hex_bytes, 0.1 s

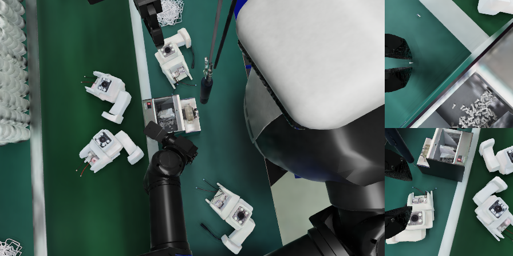R -109 631 371, 4 97 -24, -40 23 88, 45. L -32 877 45, 0 100 0, 57 0 82, 12. Camera 894, 0 99 17, 100 0 0

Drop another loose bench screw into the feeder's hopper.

80080080080080080082F8017FE81B800800800DFB
